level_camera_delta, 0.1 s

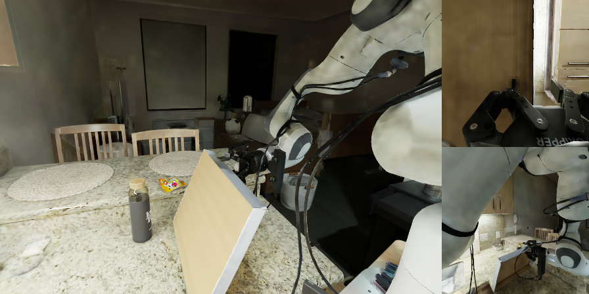R 2 253 585, -84 -1 -54, 0 -100 1, 62. Camera 443, 1 30 95, 100 -2 0

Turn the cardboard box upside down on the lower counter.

R544532508513497469512
